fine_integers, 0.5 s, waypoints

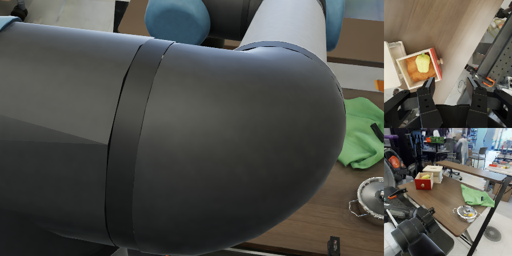R 466 135 271, -1 1 -100, -87 -50 0, 50. Camera -198 -1 916, 67 15 -73, 21 -98 0
46591,13548,27130,-27129,15743,171,4972

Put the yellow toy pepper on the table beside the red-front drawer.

53895,20698,15794,-25429,18441,-58,5000
